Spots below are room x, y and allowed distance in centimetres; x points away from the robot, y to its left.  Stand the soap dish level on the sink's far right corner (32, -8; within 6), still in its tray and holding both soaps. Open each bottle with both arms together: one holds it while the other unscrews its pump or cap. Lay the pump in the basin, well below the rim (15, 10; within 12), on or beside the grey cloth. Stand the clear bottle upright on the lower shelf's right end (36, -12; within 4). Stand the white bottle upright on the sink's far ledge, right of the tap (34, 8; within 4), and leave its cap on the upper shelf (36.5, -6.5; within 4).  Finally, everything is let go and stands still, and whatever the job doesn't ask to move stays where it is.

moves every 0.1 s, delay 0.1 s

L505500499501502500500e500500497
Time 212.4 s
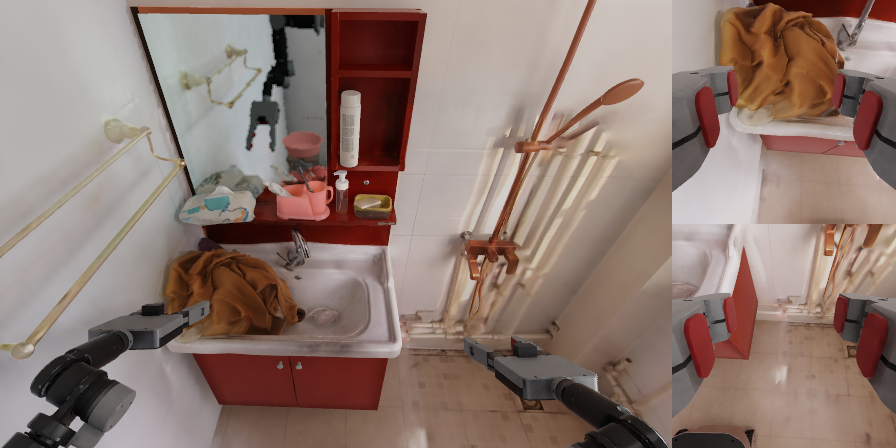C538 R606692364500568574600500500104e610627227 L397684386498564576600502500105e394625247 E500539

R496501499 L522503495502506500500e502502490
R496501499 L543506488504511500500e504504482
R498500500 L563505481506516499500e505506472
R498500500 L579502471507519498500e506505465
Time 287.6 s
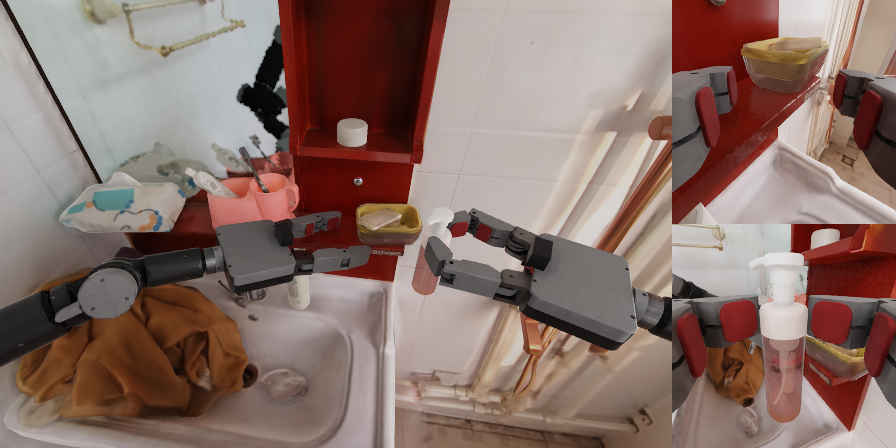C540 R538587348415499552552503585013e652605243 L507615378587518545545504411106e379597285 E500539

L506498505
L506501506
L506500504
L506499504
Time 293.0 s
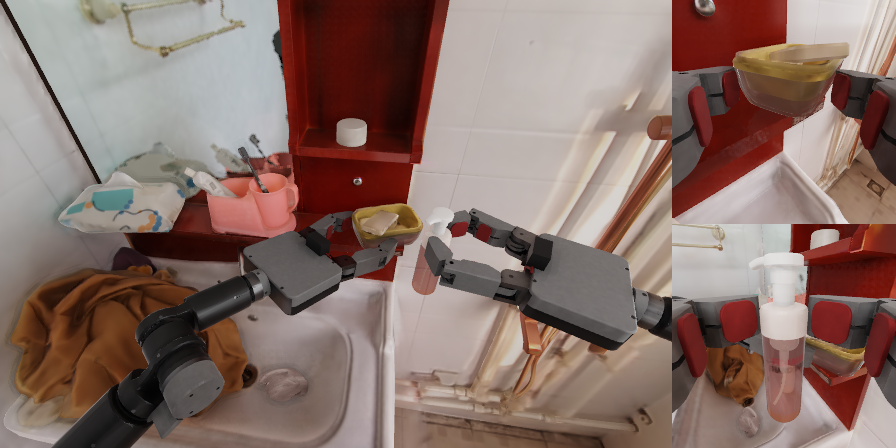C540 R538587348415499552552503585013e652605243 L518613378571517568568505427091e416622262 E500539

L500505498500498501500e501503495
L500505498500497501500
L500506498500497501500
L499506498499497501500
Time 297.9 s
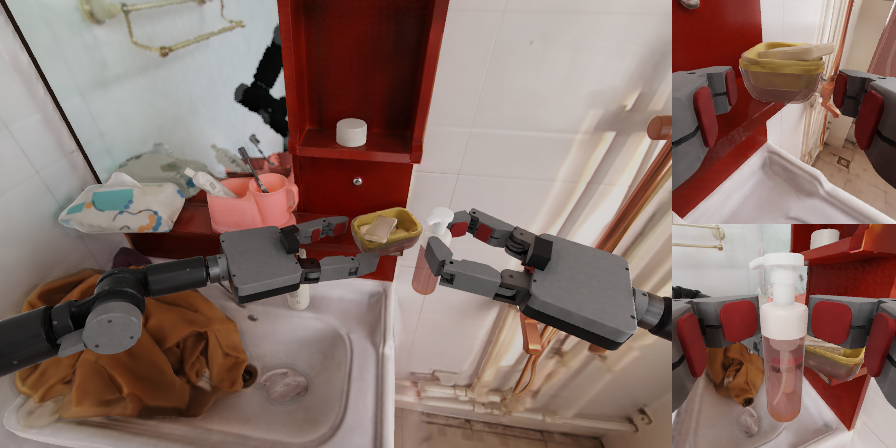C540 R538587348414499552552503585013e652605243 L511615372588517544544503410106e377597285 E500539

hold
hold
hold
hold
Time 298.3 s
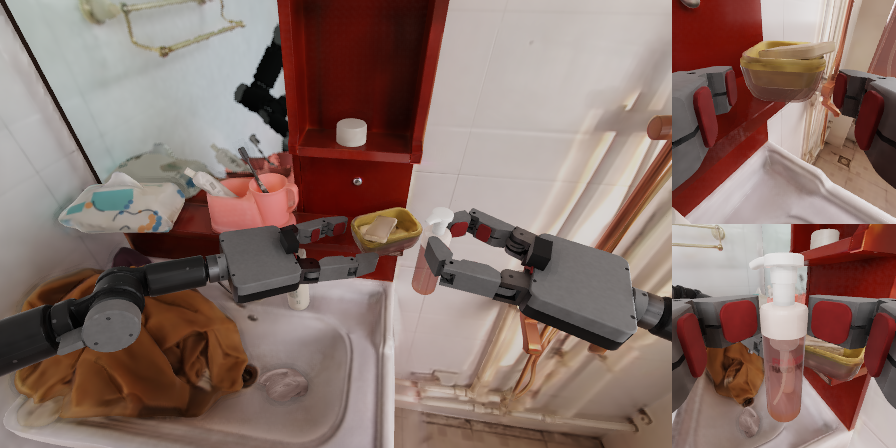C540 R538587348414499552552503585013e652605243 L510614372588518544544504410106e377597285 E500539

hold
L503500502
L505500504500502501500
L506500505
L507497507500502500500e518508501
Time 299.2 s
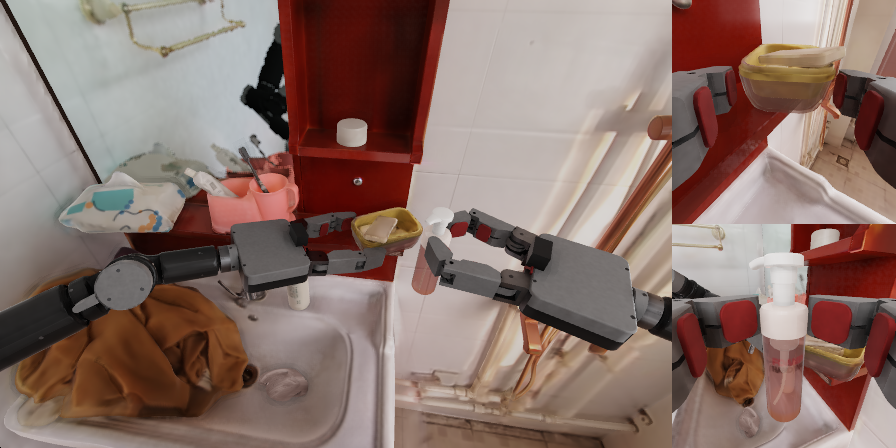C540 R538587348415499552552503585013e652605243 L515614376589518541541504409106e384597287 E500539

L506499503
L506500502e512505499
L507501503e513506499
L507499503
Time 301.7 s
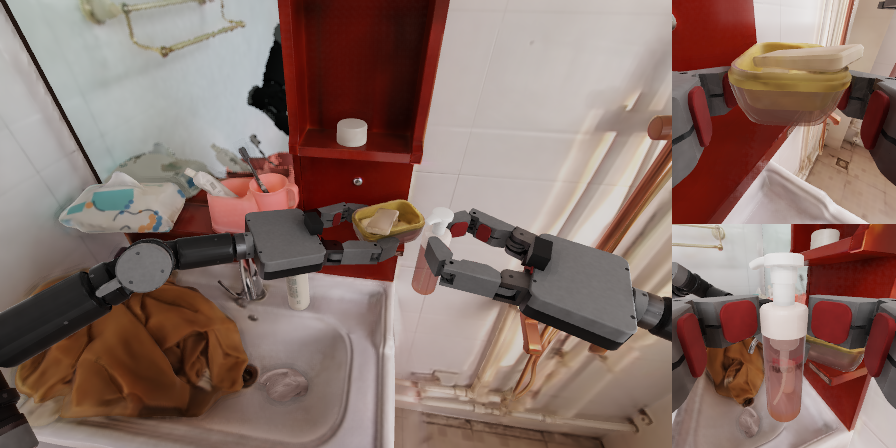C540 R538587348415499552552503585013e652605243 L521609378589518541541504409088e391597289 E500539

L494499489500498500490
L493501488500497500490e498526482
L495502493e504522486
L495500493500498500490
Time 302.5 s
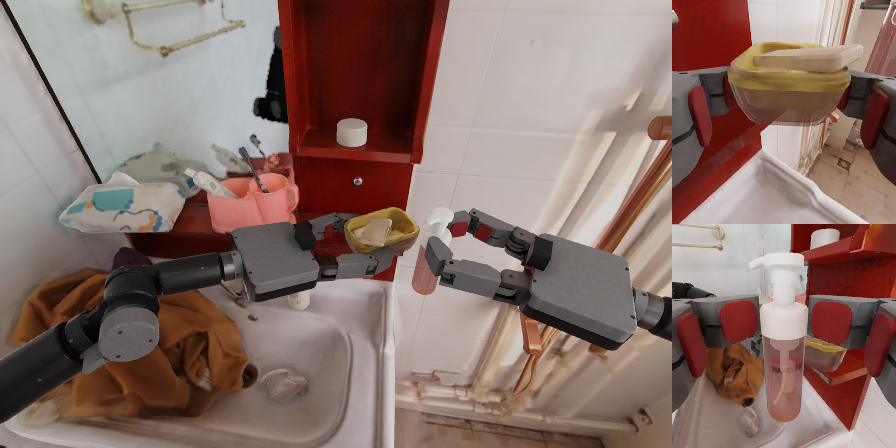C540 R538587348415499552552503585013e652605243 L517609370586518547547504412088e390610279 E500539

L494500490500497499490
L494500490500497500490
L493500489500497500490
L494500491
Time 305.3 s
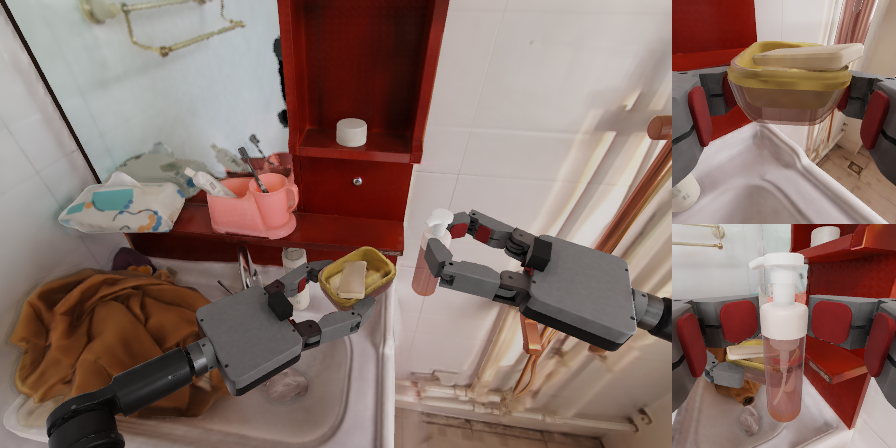C540 R538588348414500552552503586013e650607243 L506623350577517562562503422087e395631240 E500539

L499515500
L498513500
L498513501
L499514501
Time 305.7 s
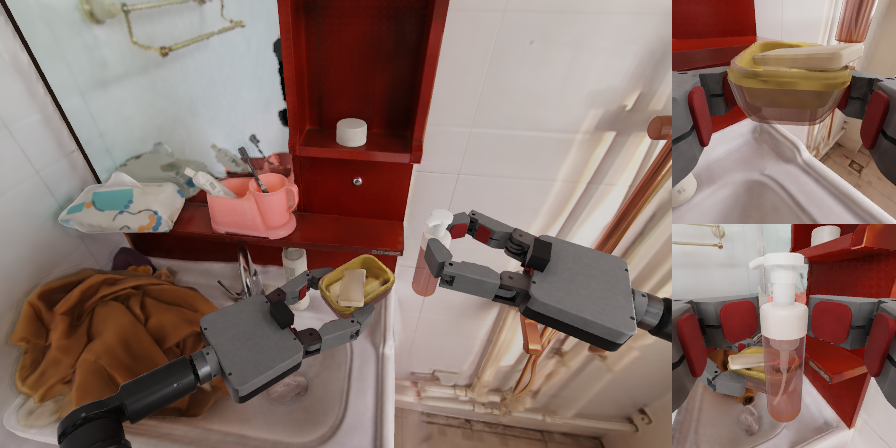C540 R538588348414500552552503586013e650607243 L506628349577517562562503422087e395631238 E500539

L499514501
L499514501
L499514501
L499513501
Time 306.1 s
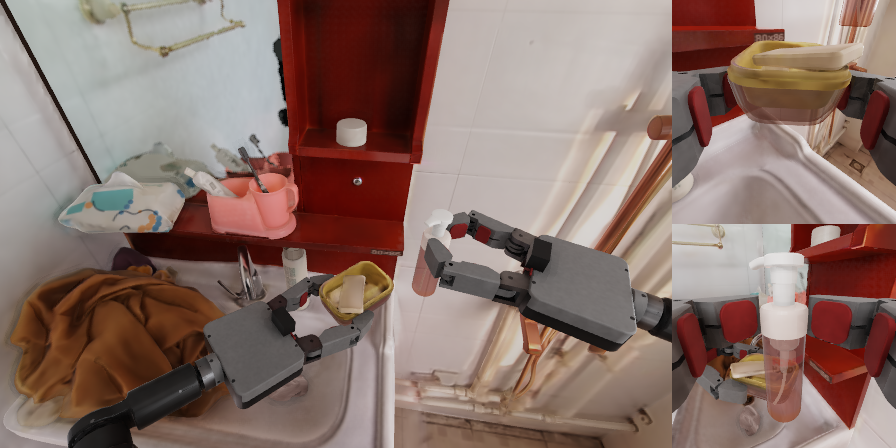C540 R538588348414500552552503586013e650607243 L506634350577517562562503422087e394631237 E500539

L499513502
L499514503
L498513503
L499512504500498501490
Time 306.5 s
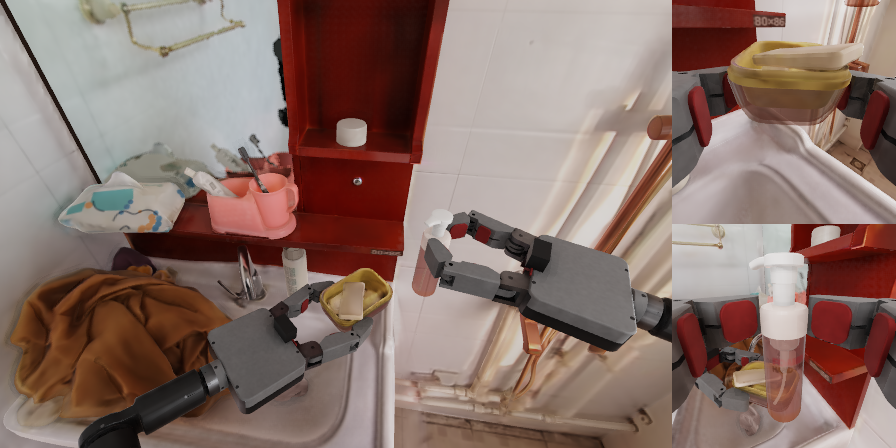C540 R538588348414500552552503586013e650607243 L506639350577517562562503422087e394631236 E500539

L499513506
Re496504500 L500511505
R499501501500501500493e495506499 L499512506500498500490
R497501502500502500493 L499512507
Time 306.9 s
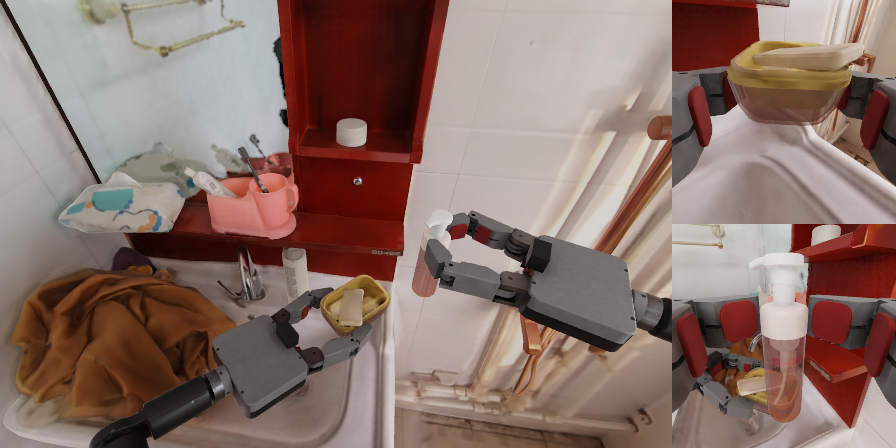C540 R538588349415500552552503585013e649608243 L506645352575518563564503423087e395632236 E500539

R497504501500502500493 L500512506500498500490
R495503500500503500493 L500512506500498500490
R495503501500503500493 L499512507500497500490
R495503500500502500493 L499511507
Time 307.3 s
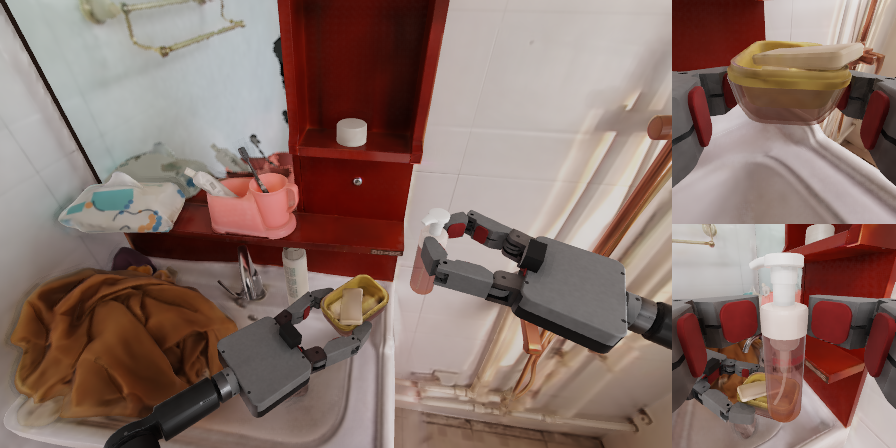C540 R537589350417500556556503583013e649609242 L506649354574517566566504425087e398632235 E500539

R494503501500503500493 L500511507500498500490
R493504502500504500493 L500512507
R493504501500503500493 L500512506499498500490
R493504501500503500493 L499511507
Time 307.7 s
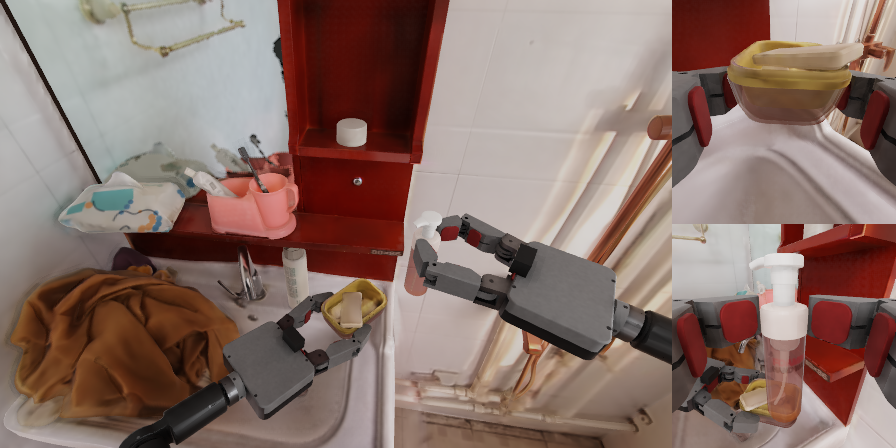C540 R535591351420500559559502580013e649609241 L506655357572518567568503427087e402632235 E500539

R493504502500504500493 L500512507500498500490
R493503501500504500493 L499512507
R493503500501504500493e499502501 L500511506500498500490
R493503500501504500493e500500503 L500512507500497500490
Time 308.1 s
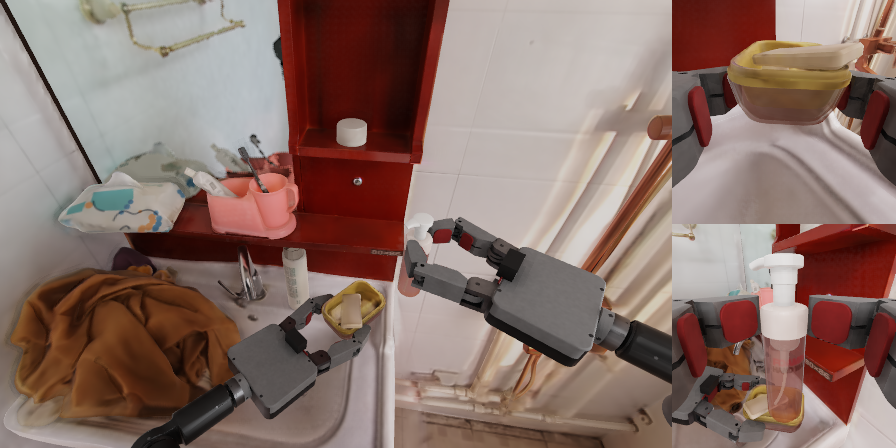C540 R532593351423500564564503577013e649609242 L506660359570518569570503428087e405632236 E500539

R494502501500503500493 L500512506
R493502501501503500493 L500511506
R492502502501504500493 L500513507500498500490
R492502501500503500493e513478526 L500511507
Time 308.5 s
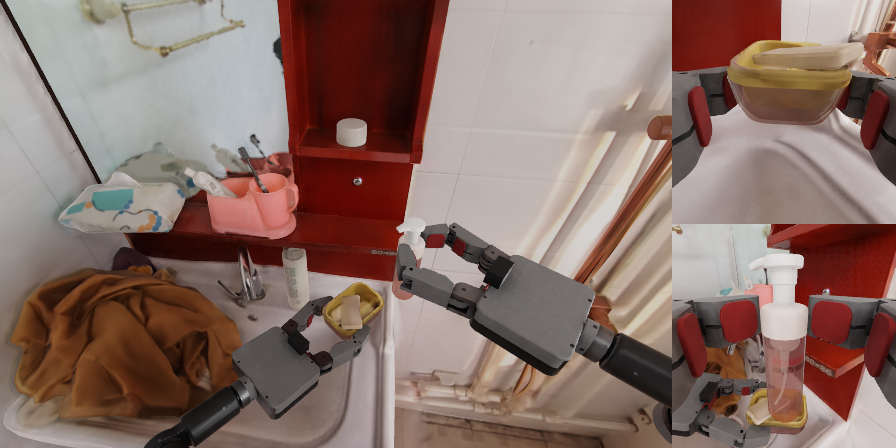C540 R530595352427501569569503573013e651606245 L506665362568518571571503430087e408631237 E500539

R491502499501503500493 L500511506500498500490
R491501500501503500493 L500512507
R491500499500502501493 L500511506500498500490
R491498500501503501493 L500510507e510498504
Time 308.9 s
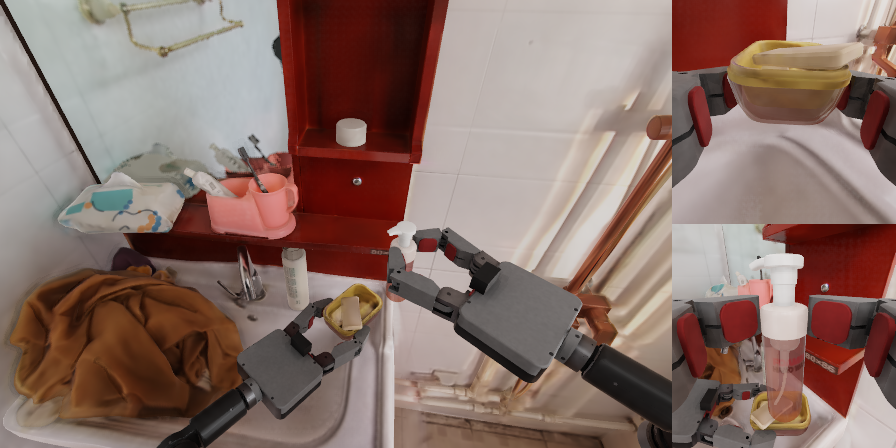C540 R527598353431502572572502569013e653602254 L506670364567518572573503432087e411630239 E500539

R490499501501504501493 L501511507499498500490
R491497500501503502493 L500509506
R491497500501503502493e479525496 L500509506
R490498502501504501493e473531493 L500511508
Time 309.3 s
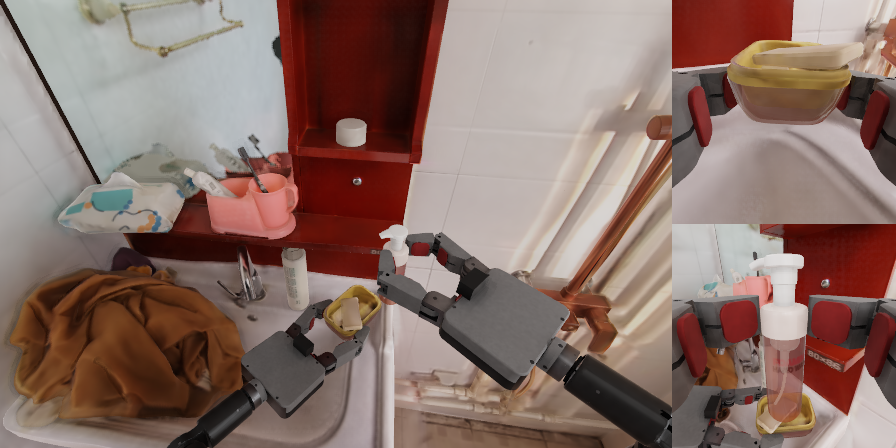C540 R524599353435502576576501565012e648606257 L506674367565518574575503433087e415629242 E500539

R492496501500503502493 L500507506
R492495501501504503493 L501505506
R491497502501505502493e469527490 L501508507
R488498502501505502493e463529486 L501507507
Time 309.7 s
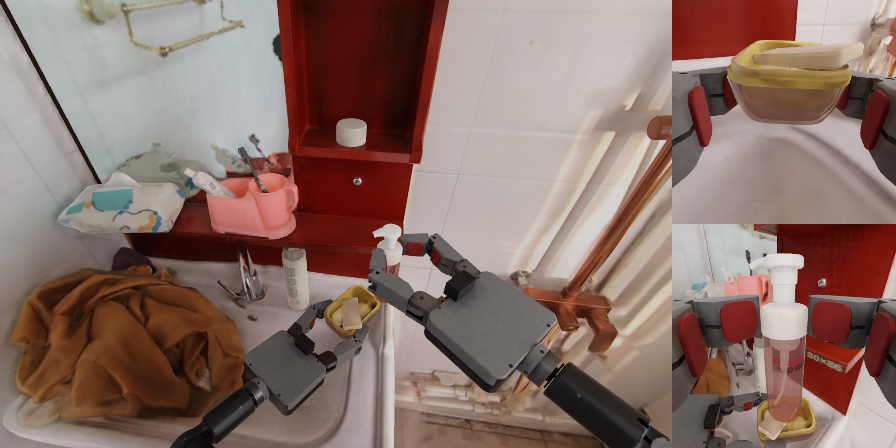C540 R522601355440501580580501560012e639616255 L507677369565518574575503434087e416628247 E500539

R490498503501506503493 L501506506
R494495502501503502493 L500503503
R494494502501503502493 L500503501
R493496503502504502493e466519478 L500505500
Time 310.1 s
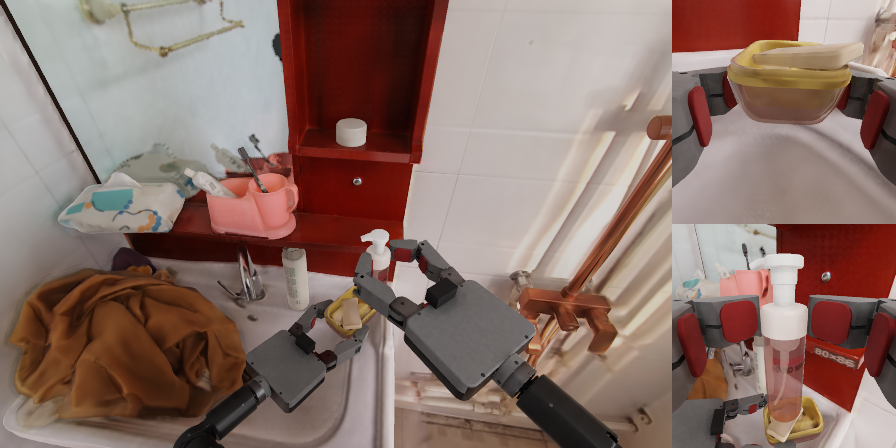C540 R518603355445502583583502555012e627624250 L507680371565518574575503434087e417626251 E500539

R495496502501504502493e468516477 L500505500
R497496503500504502493 L500503500
R495495503501504502493 L501503500
R496495503502504502493e471509481 L501503500
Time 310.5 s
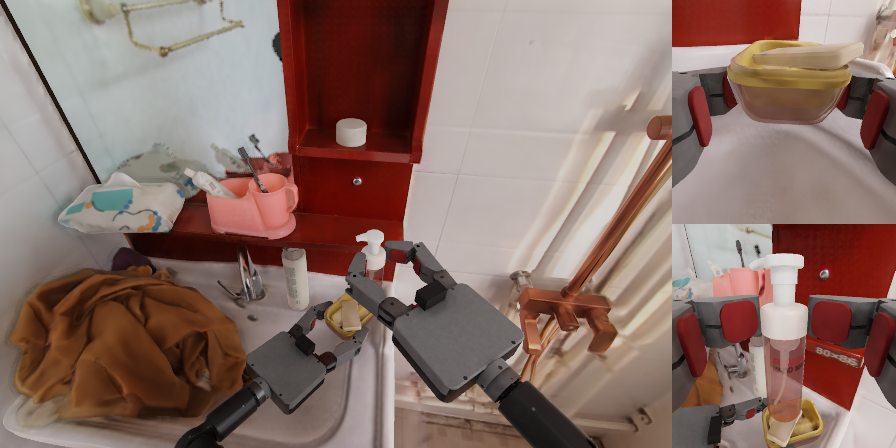C540 R515605356449501586586501551012e616629243 L507682371565518574575503434087e417626253 E500539

R497495503501503502493e472508477
R499496503500503502493 L500501500
R499495503501503502493 Le496500504
R498495503501503501493e476503482 L500501500e495500504
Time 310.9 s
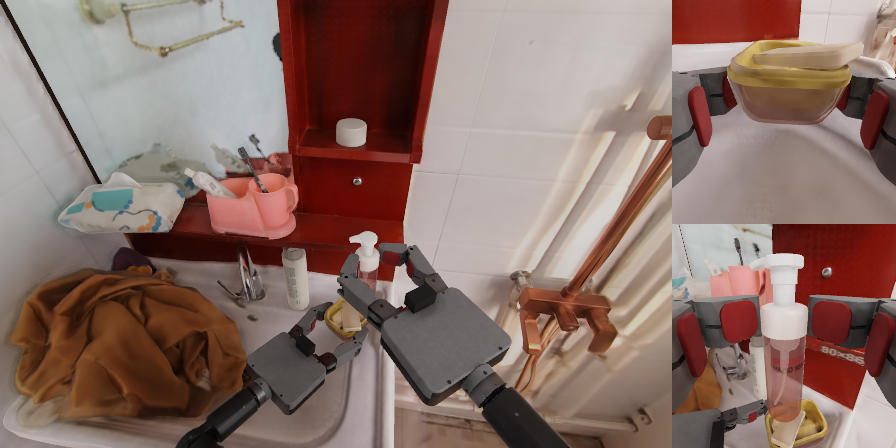C540 R513606356452501588588502548012e607632236 L506682371565518574575503434087e417625253 E500539

R498495503501503501493e473502479
R501495503501503502493 L500502500
R501495503501502501493
R500494503501502501493e482499487 L500501500501499500529
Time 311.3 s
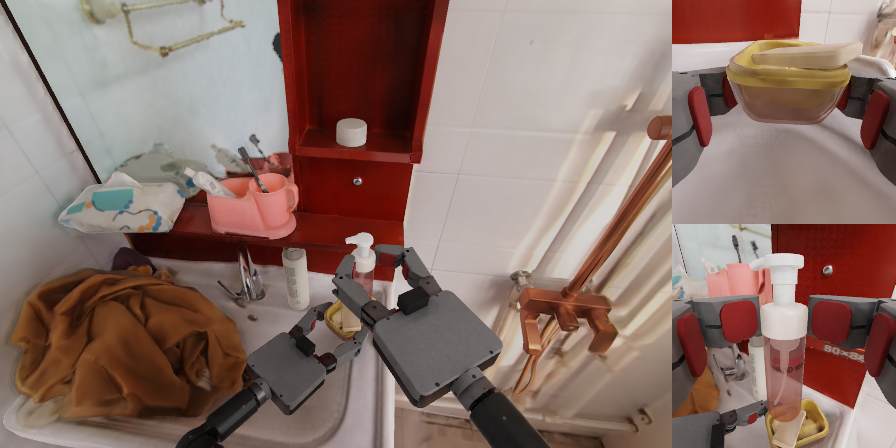C540 R512607356454501589589502546012e600632231 L506683371565519574575503434087e416625254 E500539

R500494503501502502493e478499482 L500501500500499500529
R502495503501503502493 L500501500500500500529
R502496503501503501493 Le496500504
R500495502 L500502500
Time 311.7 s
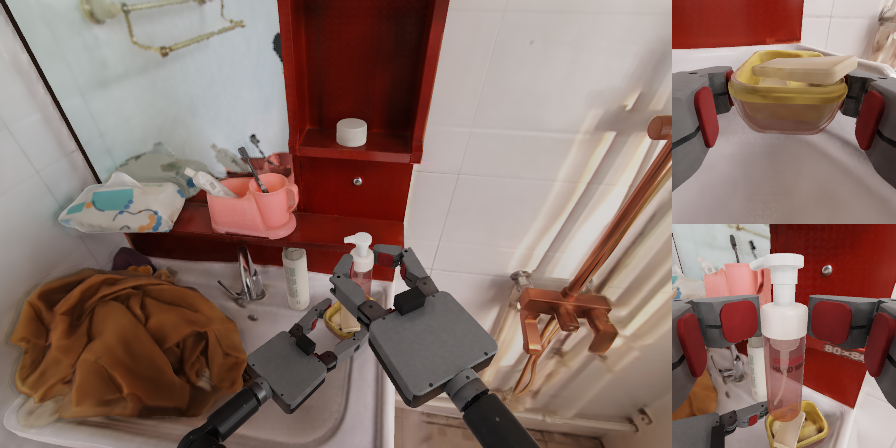C540 R511607357456501590590502544012e594632226 L506682372564518575575504434106e417625255 E500539

R500495503e484497489
R501495503501502501493e482496486
R503497503501503501493
R501496503
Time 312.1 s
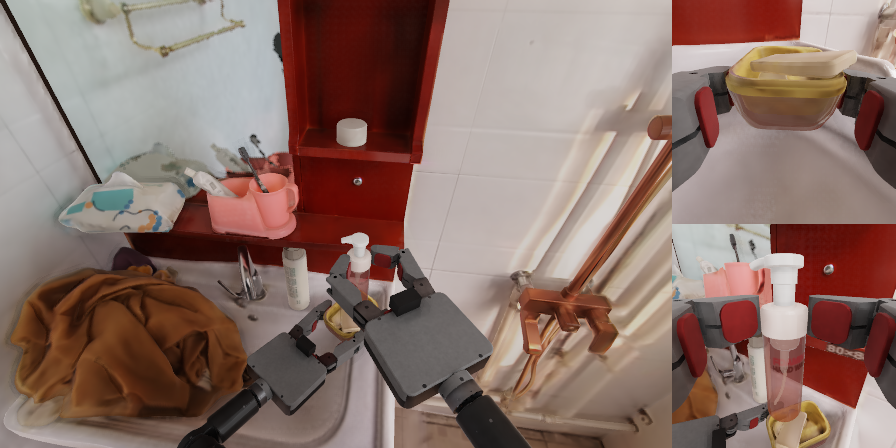C540 R510607357457501590590502543012e590631222 L506682372564518574575504434106e416625255 E500539

R501496503501502501493
R501495503e485496492
R500496502501502501493e484496491
R502496503
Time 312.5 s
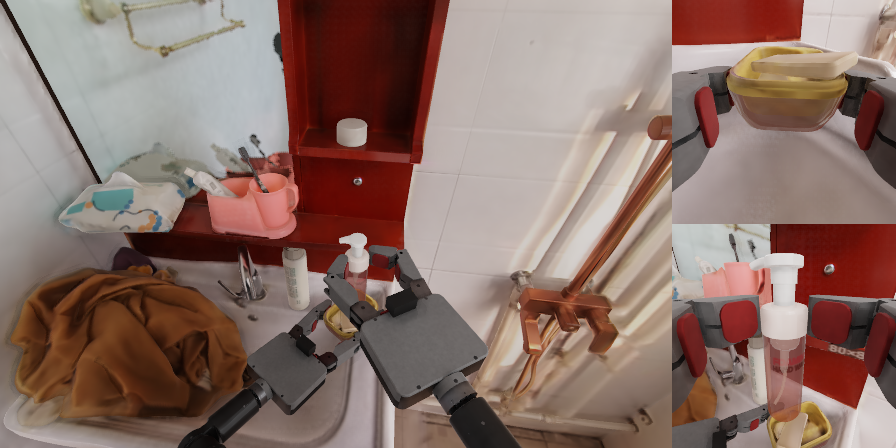C540 R509607357458500591591502542012e587630220 L506682372564518575575503434106e416625255 E500539

R502495502
R502495502
R502495502
R503495502
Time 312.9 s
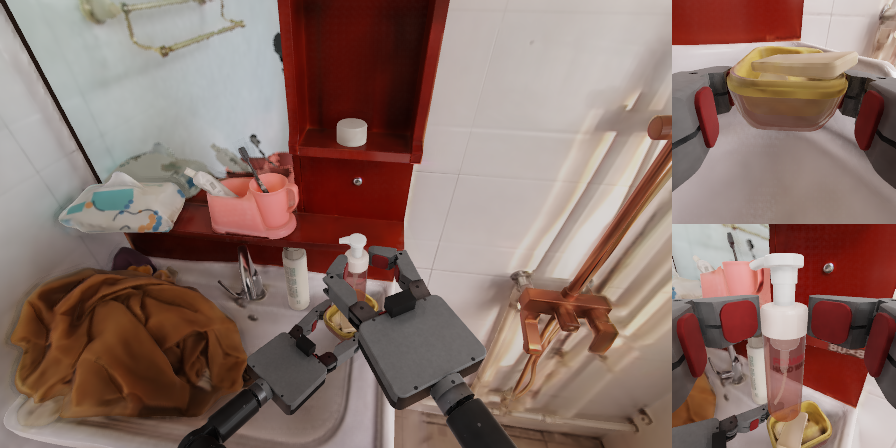C540 R509608357459500591591502541012e585630219 L506682372564518575575503434106e416625255 E500539

R501497501
R501498501
hold
hold
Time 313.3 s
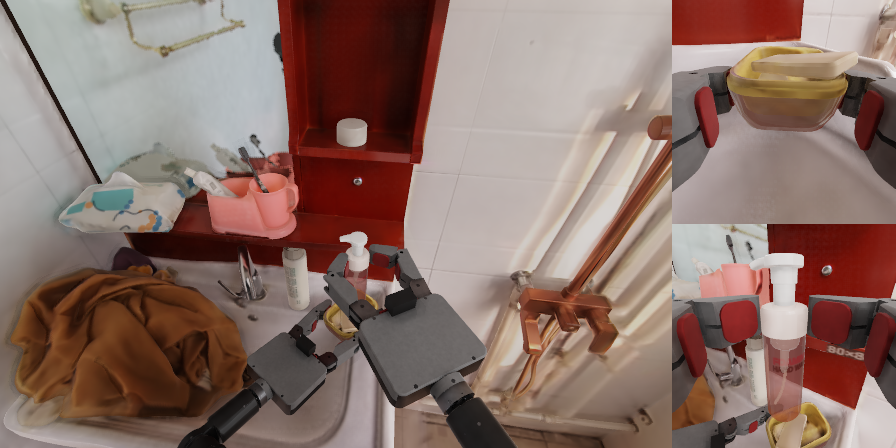C540 R509607357460500591591502540012e585630219 L506682372564518575575503434106e416625255 E500539

hold
L500500499500502500500
L499500497500504500500
L497500495
L495501494
L492500492
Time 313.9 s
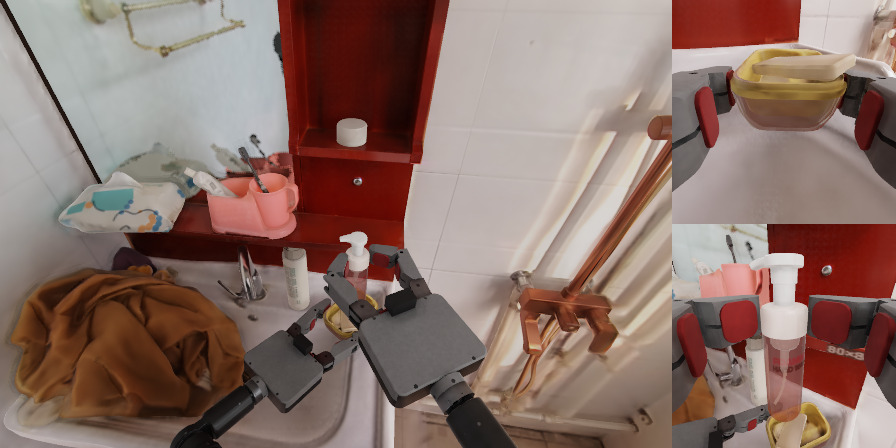C540 R509607357460500591591502540012e585630219 L505681371566517573573504432106e413626256 E500539

L490501490
L492501491
L493502490
L491501489
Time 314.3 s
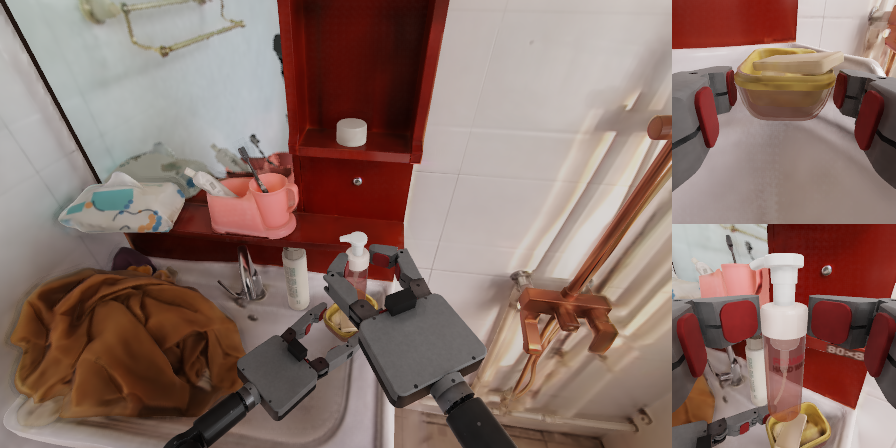C540 R509607357460500591591502540012e585630219 L503681367567517572573505432106e409628250 E500539

L492501491
L493501491
L492500490
L492501490
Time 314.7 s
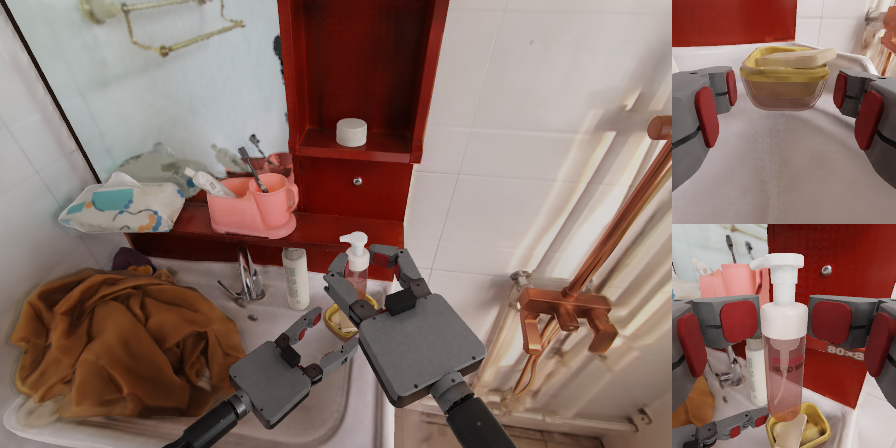C540 R509607357460500591591502540012e585630219 L499681364567517572573505432106e405630245 E500539

L492501490
L492501490
L493501491
L494498491
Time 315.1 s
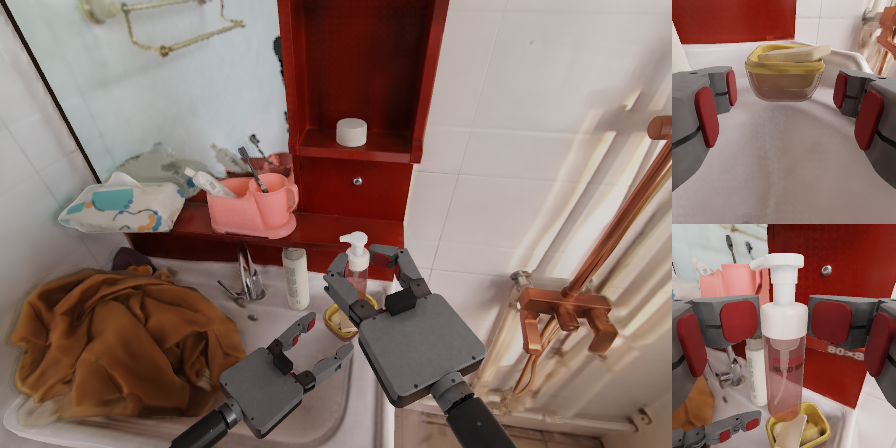C540 R509607357460500591591502540012e585630219 L496681360567517572573505432106e402631240 E500539

L493494491
L493494491
L493494491
L493493490
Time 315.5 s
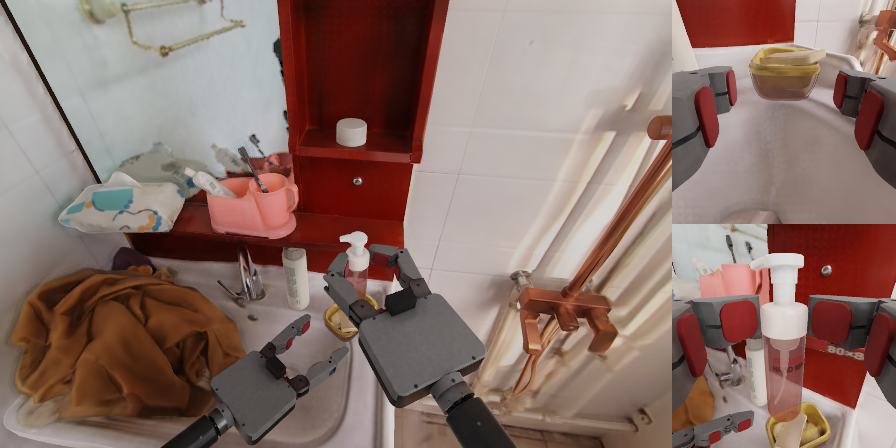C540 R509607357460500591591502540012e585630219 L493679357567517572573505432106e398632235 E500539

L493494490
L494494491
L493494490
L494494491
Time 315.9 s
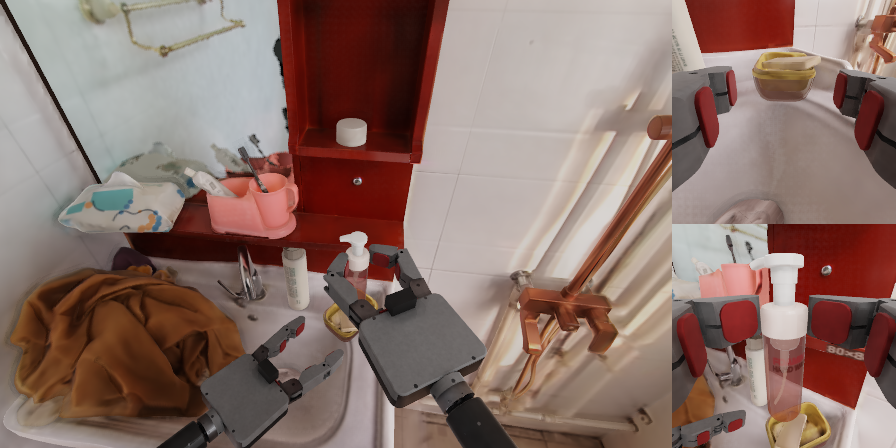C540 R509607357460500591591502540012e585630219 L490676353567517572573505432106e395632230 E500539

L497497494
L500500497
hold
hold
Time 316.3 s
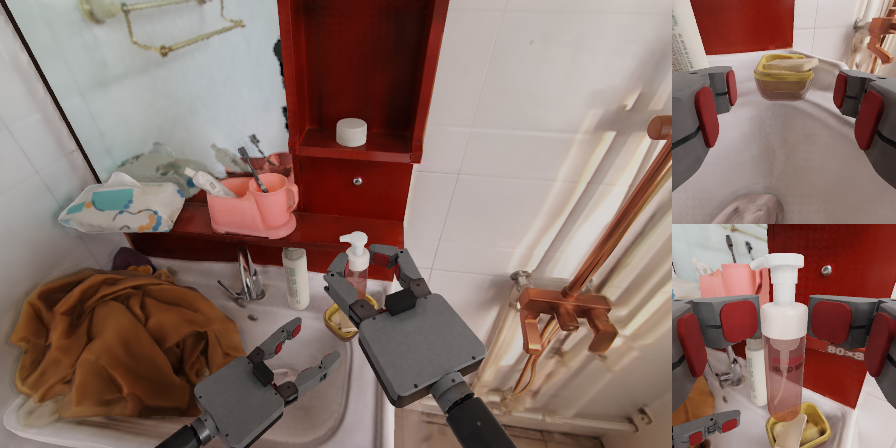C540 R509607357460500591591502540012e585630219 L488675351567517572573504432106e394632228 E500539

hold
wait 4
L503498498e502500498
L510491494500501499500e505501494
L519481489501502497500e507501491
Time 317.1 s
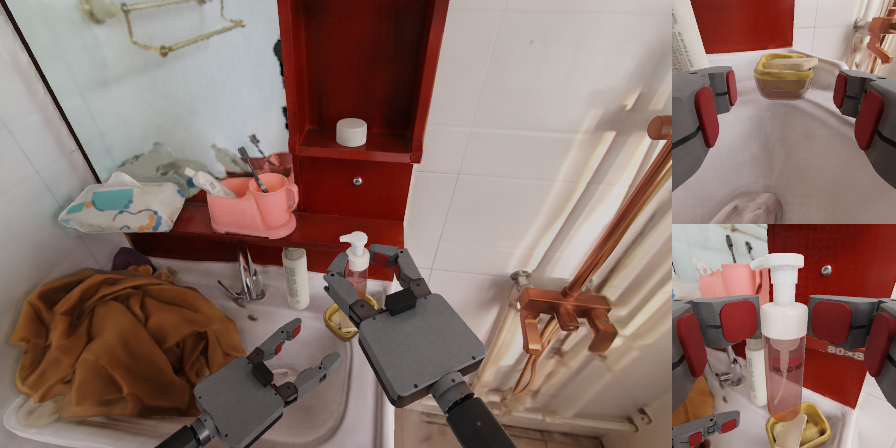C540 R509607357460500591591502540012e585630219 L489674351567517572573504432106e394632227 E500539

L525472485502503497500e510501488
L528465482503503497500e512500484
L526460483504502496500e514499482
L522456485503501496500e515499481
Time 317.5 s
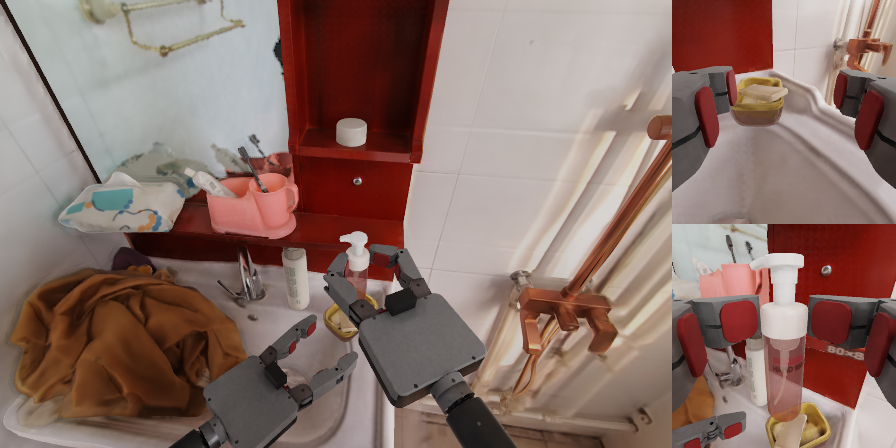C540 R509607357460500591591502540012e585630219 L499661345570511570570503429106e398632222 E500539

L516454488503500497500e516497479
L509453492504498497500e516496479
L502456497504496498500e516496480
L496459501503494497500e515495482
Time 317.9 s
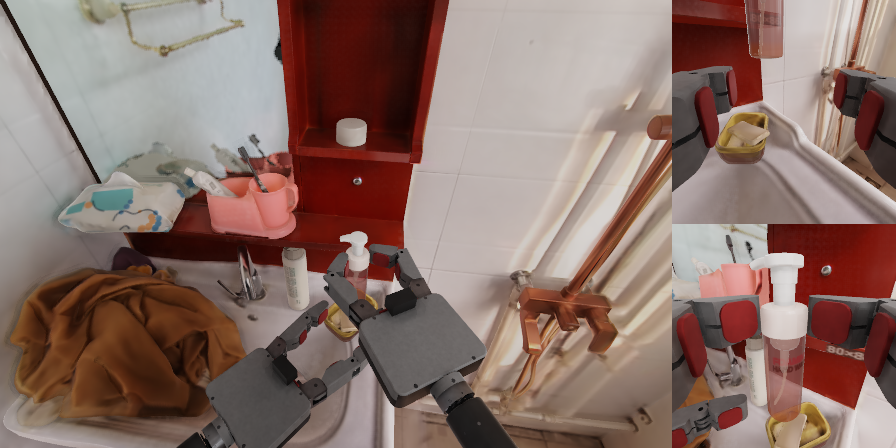C540 R509607357460500591591502540012e585630219 L505642340570505571571504430106e405630214 E500539

L491464503503494498500e513495484
L489471504501495498500e509496488
L489479504501496499500e507497491
L493488502501497499500e506498494
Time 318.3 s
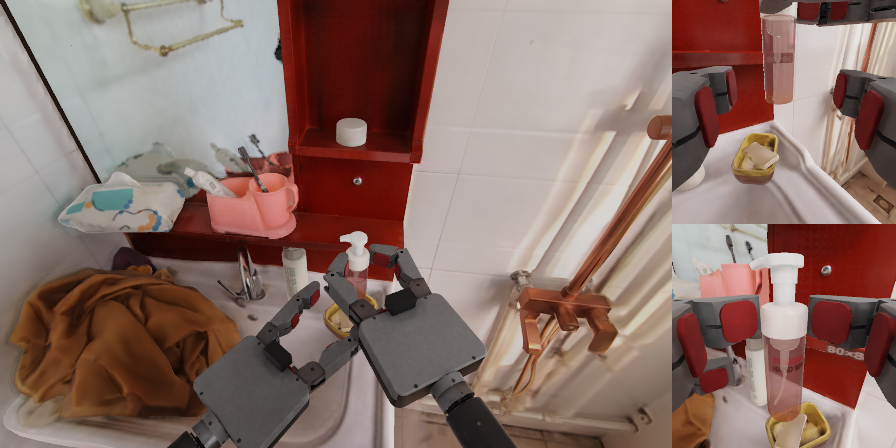C540 R509607357460500591591502540012e585630219 L501628342564500577577505436106e410629208 E500539

L498495501e504499497
L500499500
hold
hold
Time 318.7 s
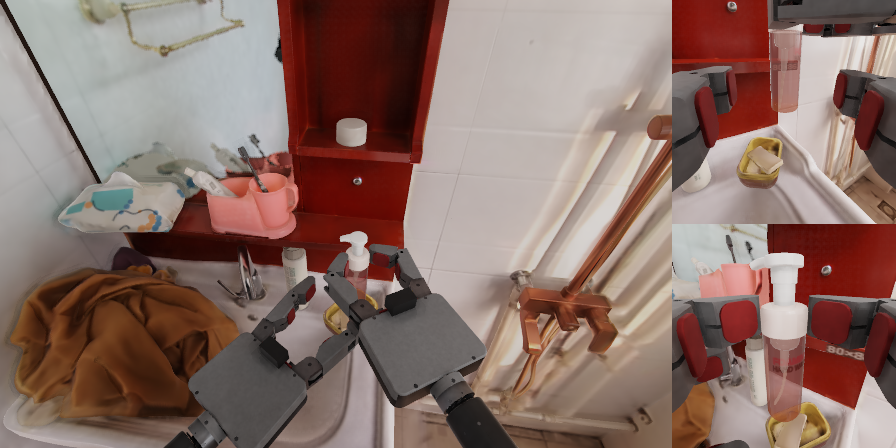C540 R509607357460500591591502540012e585630219 L500625342563499578578504438106e411628206 E500539

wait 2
L502502503500500500488
L504503505500500500488
L506503508500500500485
L507503510500500499479
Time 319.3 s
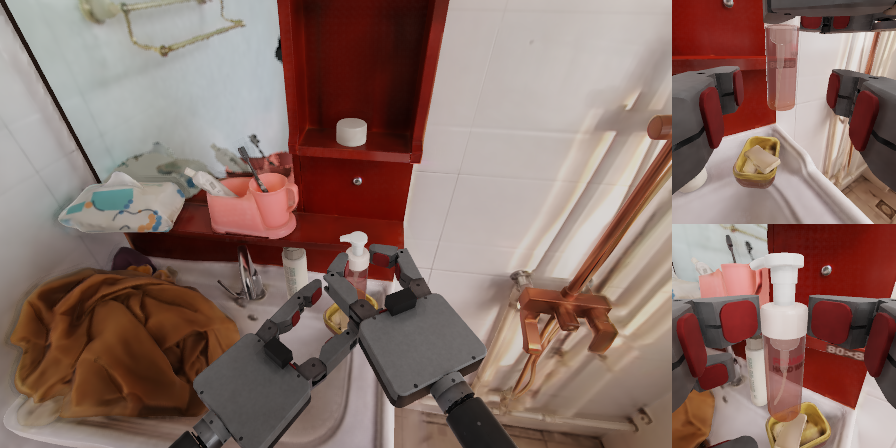C540 R509607357460500591591502540012e585630219 L502627343563500578578504437082e413628207 E500539

L507503511500500499492
L507503511499500500488
L508501510
L508499509500500500507
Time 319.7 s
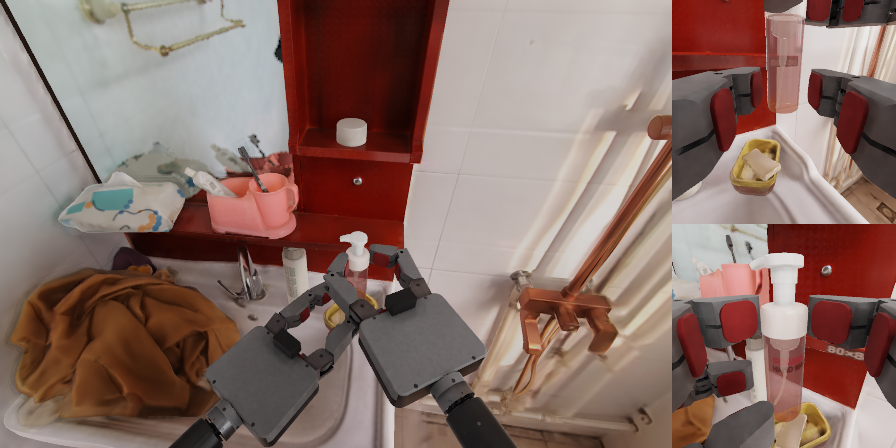C540 R509607357460500591591502540012e585630219 L505628347563500578578503437060e416629212 E500539

L505499506
L504500506
L505500507500500500507
L505500507
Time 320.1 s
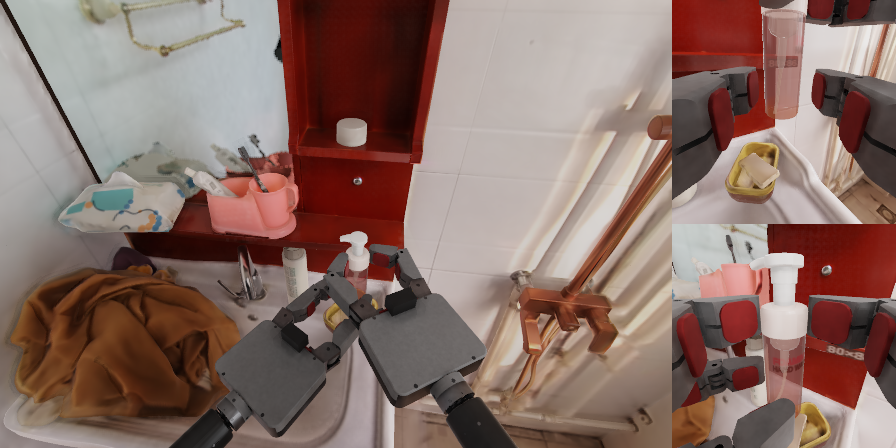C540 R509607357460500591591502540012e585630219 L507628350563500578578503437064e418629215 E500539

L503500504
L502500503500500500505
L503500504
L503500504
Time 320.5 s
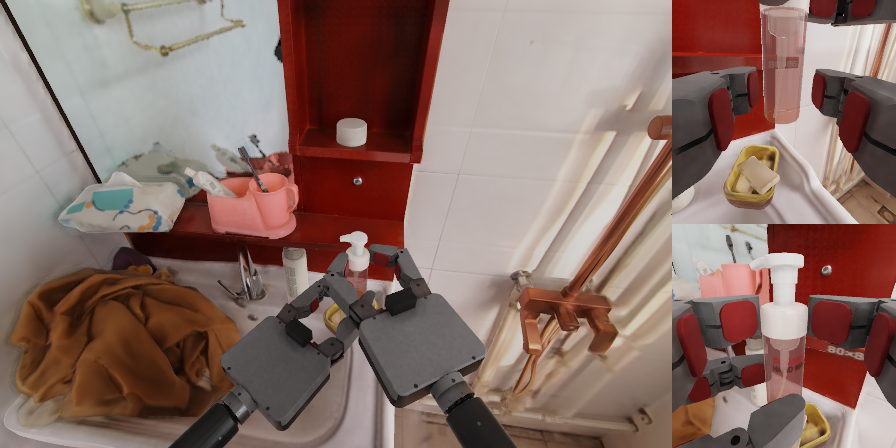C540 R509607357460500591591502540012e585630219 L509628352563500578578503437061e419629217 E500539

L502500503
L502500502
L502500502501500500481
L502500502500500500484
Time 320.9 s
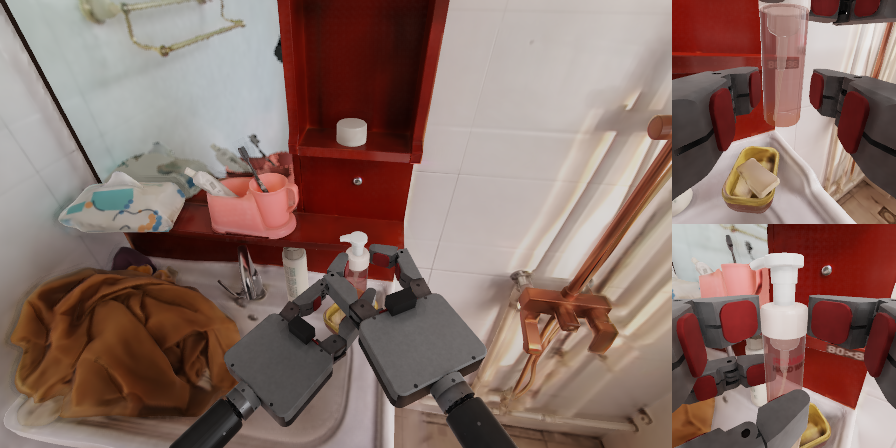C540 R509607357460500591591502540012e585630219 L510628353563500578578502437051e420629218 E500539

L502500503500500500485
L502500503500500500475
L502500503501500500495
L502500503
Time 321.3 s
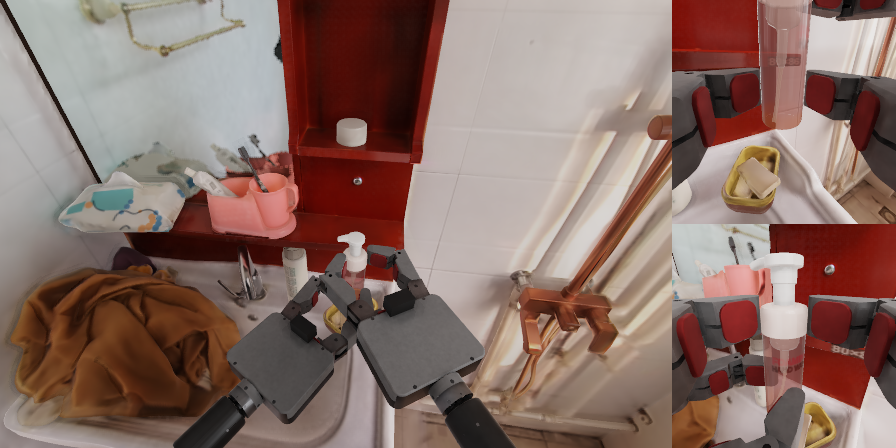C540 R508607357459499591591504541012e585630219 L510629354563500578578502437019e421629219 E500539

L502499503500500500506
L502499502
L501500501500500501507
L501500502500500500480
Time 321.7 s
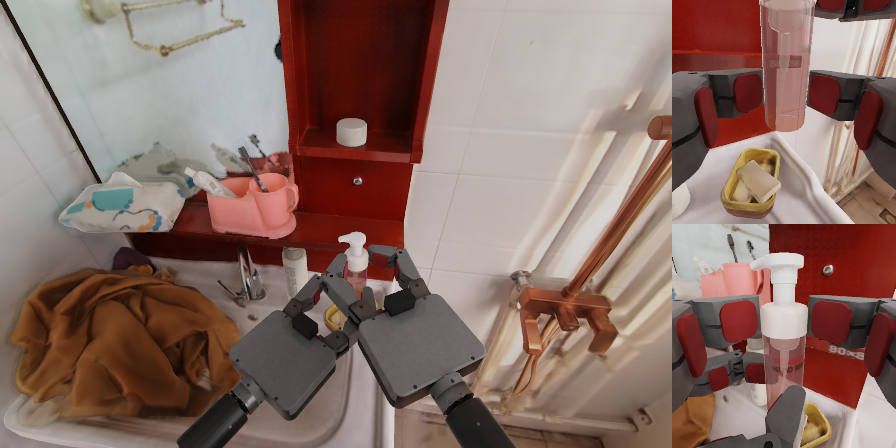C540 R509607357459500591591502541012e585630219 L511628355563500578578502437021e422629220 E500539

L502500502501500500486
L502500502501500500492
L501500502500500501493
L501500502500500501493
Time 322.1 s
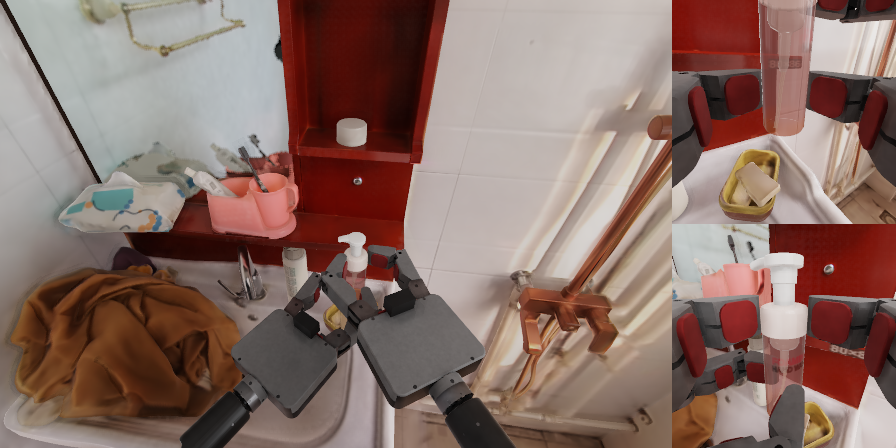C540 R508607357459500591591503541012e585630219 L511628356563500578578502437012e423628220 E500539

L502499502501500500494
L502499502501500500495
L502500502500500501495
L501500502
